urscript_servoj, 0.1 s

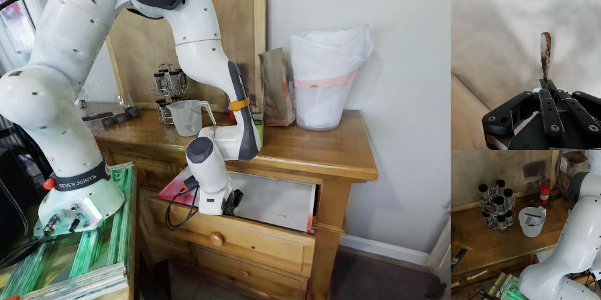R joints 3 41 -10 -138 119 155 -43, 381 -45 -205, 25 28 -93, 94 16 30, 7. Camera 220 -598 344, 26 85 -46, 94 -33 -9
servoj([0.0567, 0.7210, -0.1739, -2.4063, 2.0745, 2.7008, -0.7487])
rq_move(236)

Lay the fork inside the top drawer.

servoj([0.0705, 0.8033, -0.1936, -2.3396, 2.1581, 2.6721, -0.8375])
rq_move(254)
